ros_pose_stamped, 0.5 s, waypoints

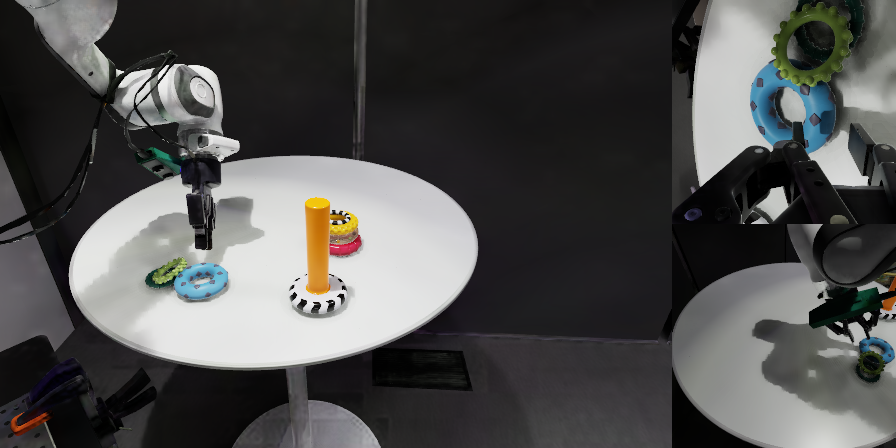R 478 196 56, -36 -45 -82, 51 64 -58, 38. Camera 186 -479 482, 61 63 -49, 72 -70 -1
pose: {position: {x: 0.4775, y: 0.1961, z: 0.0560}, orientation: {x: -0.318, y: -0.899, z: 0.284, w: 0.101}}
gripper: {position: 0.0385}

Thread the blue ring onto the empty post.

pose: {position: {x: 0.4617, y: 0.1762, z: 0.0191}, orientation: {x: -0.318, y: -0.899, z: 0.285, w: 0.101}}
gripper: {position: 0.0389}
